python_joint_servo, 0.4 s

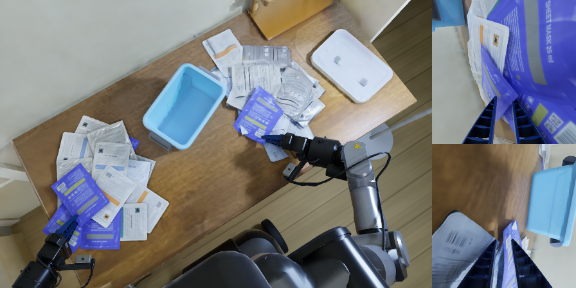R joints 15 -30 -25 -79 76 -65 -99, 300 -360 26, 69 53 -49, 38 30 87, 22. L joints -3 38 5 -73 -77 -60 92, 395 293 30, 54 -66 -52, -33 40 -86, 22. Camera 191 -97 1009, 18 -11 -98, -53 -85 0
right.servo_j([0.267, -0.520, -0.438, -1.372, 1.329, -1.140, -1.733])
right.gripper.move(0.022)
left.servo_j([-0.053, 0.655, 0.086, -1.270, -1.351, -1.048, 1.608])
left.gripper.move(0.022)

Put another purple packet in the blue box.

right.servo_j([0.269, -0.525, -0.437, -1.387, 1.333, -1.137, -1.715])
right.gripper.move(0.000)
left.servo_j([-0.057, 0.659, 0.086, -1.276, -1.353, -1.048, 1.600])
left.gripper.move(0.000)
